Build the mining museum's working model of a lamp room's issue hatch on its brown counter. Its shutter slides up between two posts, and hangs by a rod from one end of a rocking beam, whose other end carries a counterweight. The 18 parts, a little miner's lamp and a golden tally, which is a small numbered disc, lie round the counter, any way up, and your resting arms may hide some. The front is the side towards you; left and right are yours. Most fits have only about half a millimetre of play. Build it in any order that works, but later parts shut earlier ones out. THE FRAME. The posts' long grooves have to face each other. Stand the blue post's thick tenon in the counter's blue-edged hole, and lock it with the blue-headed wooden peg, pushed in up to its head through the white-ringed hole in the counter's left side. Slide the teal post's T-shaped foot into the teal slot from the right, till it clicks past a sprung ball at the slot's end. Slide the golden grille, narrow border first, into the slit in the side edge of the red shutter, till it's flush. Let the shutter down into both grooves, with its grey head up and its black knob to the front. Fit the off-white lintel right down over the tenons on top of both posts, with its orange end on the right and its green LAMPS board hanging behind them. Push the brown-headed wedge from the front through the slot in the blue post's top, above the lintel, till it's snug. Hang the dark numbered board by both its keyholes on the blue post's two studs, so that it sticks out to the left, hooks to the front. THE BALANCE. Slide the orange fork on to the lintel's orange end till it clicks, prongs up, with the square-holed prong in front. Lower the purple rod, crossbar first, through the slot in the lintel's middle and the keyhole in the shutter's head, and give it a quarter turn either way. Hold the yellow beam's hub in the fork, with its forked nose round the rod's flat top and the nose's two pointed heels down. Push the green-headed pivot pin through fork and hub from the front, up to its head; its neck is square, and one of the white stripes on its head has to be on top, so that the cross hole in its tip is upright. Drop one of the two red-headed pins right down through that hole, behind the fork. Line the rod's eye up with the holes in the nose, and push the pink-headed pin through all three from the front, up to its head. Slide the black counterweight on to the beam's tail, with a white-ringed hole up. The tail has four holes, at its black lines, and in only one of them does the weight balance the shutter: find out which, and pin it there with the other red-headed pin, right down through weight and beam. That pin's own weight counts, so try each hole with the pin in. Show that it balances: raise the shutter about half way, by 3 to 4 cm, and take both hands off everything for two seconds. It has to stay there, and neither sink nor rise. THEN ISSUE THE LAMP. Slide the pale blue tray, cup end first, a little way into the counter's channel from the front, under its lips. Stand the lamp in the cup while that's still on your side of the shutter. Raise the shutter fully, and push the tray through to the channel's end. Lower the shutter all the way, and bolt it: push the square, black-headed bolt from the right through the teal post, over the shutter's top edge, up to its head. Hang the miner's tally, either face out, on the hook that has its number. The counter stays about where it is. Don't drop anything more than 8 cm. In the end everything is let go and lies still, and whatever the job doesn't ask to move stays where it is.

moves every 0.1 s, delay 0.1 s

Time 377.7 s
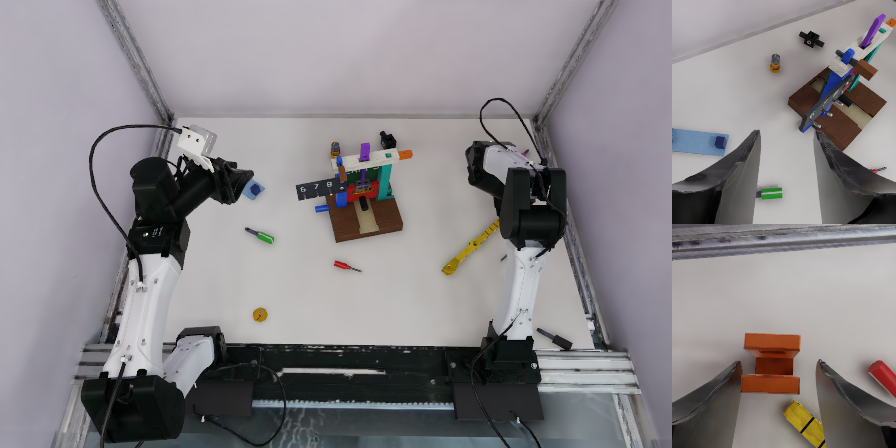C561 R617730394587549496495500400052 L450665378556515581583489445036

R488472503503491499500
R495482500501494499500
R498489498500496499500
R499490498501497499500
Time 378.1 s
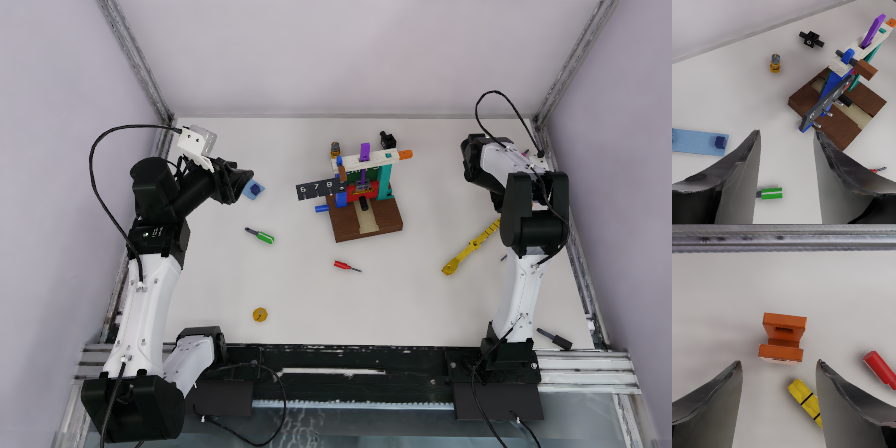C561 R614726396587549501501501400052 L450665378556515581583489445036

R498490499502498499500
R498490499502498499500
R499489500502498499500
R499491501
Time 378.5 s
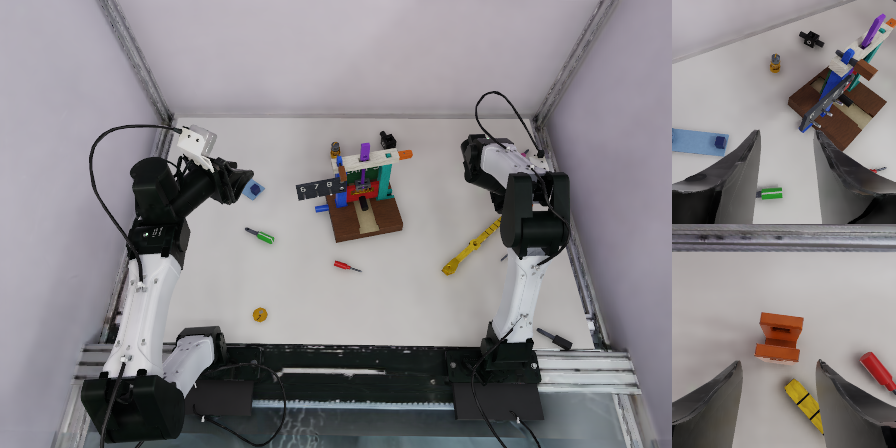C561 R614725395587549502502501400052 L450665378556515581583489445036

R499495501
hold
R500502499
R501502499
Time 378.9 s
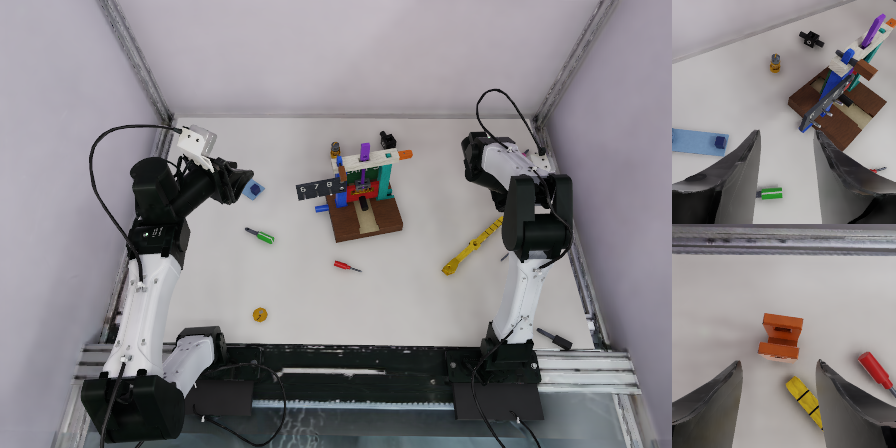C561 R613723395587549504503502400052 L450665378556515581583489445036

R502501499
hold
hold
hold
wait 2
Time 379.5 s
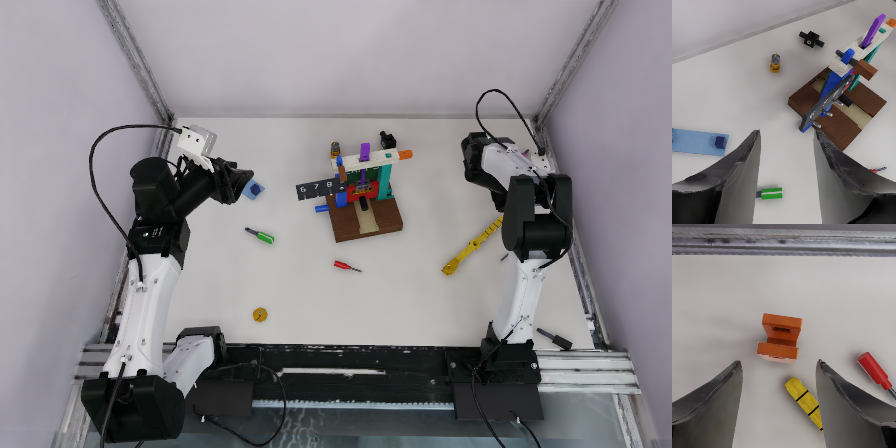C561 R613723395587548504504502400052 L450665378556515581583489445036

hold
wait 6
R500494501501497507500
R501487501503494514500
R499478503505489519500
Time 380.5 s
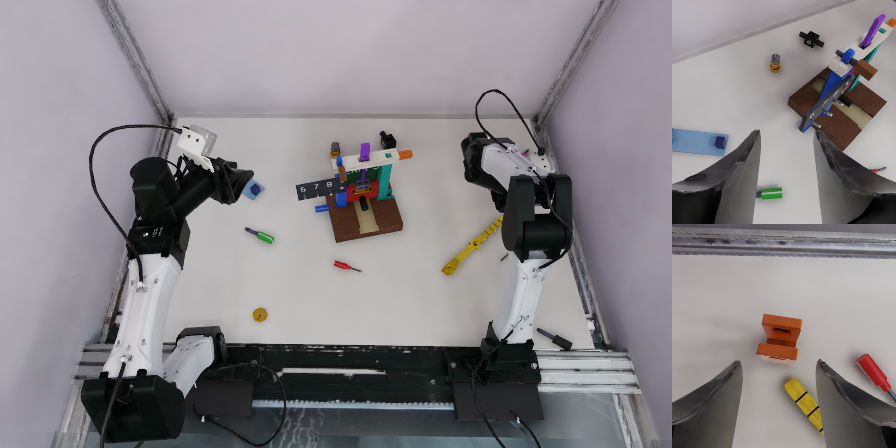C561 R613723395587549504505500400052 L450665378556515581583489445036

R498467508510487523500
R495462513512482522500
R490466515511478521500
R488475514508474518500
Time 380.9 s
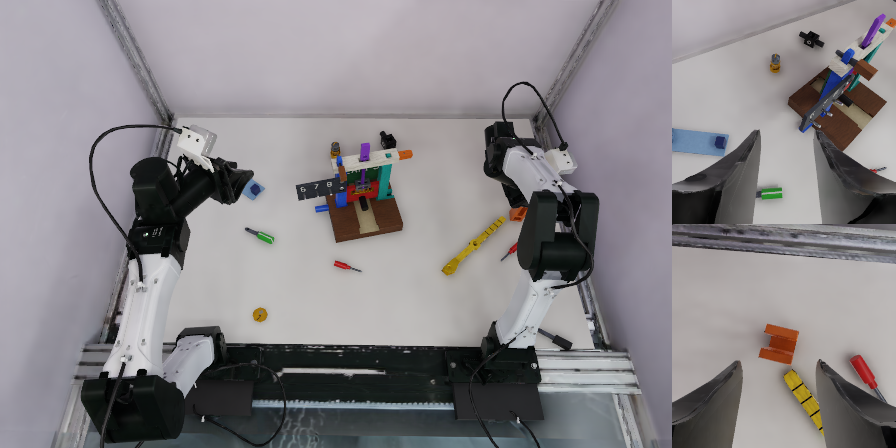C561 R615714394577561516514508401052 L450665378556515581583489445036

R488479515507472516500
R490483514506471513500
R491484514505469511500
R492486513505468508500
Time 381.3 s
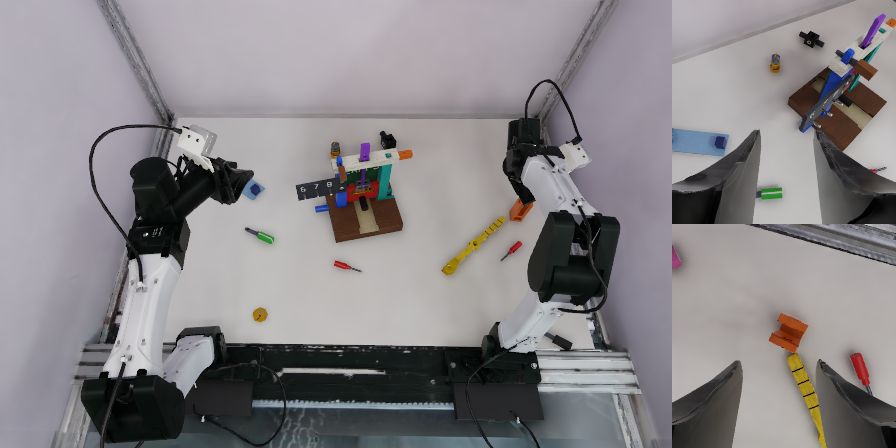C561 R614710394564570532533513407052 L450665378556515581583489445036

R492488513504467506500
R493491512504467504500
R494493513504467503500
R495496512504467502500
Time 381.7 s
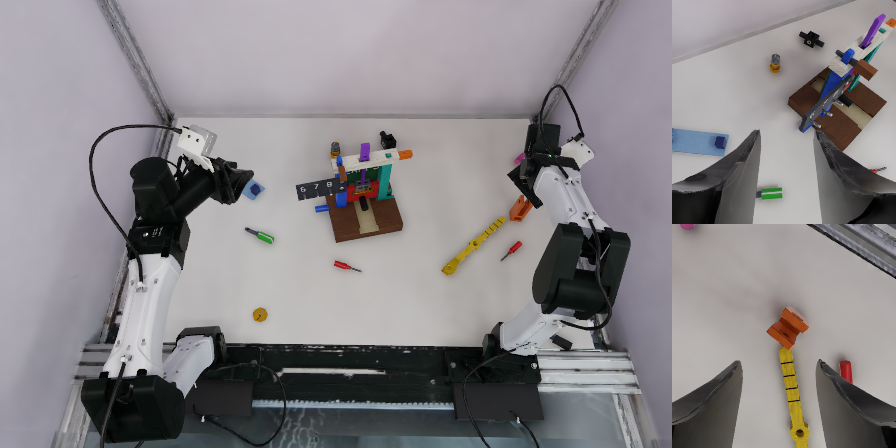C561 R614710393551574545555512418052 L450665378556515581583489445036

R495497511504467501500
R496498510505467500500
R496499510505466499500
R497498510506466498500
